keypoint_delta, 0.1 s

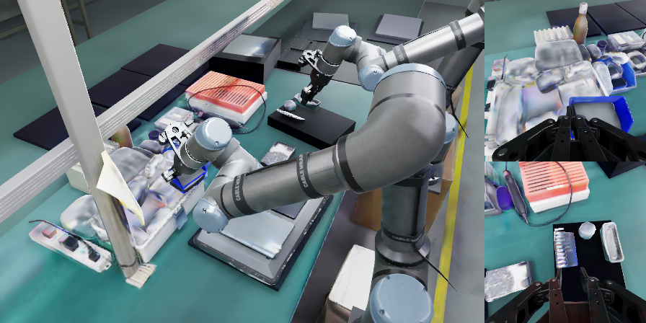R 244 773 1251, -26 93 25, 69 0 72, 36. L -205 743 800, -46 79 41, 67 0 74, 4. Camera 936, 0 66 76, 100 1 0

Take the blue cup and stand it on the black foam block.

R500500500497500497503500503 L574511599537501521536501538
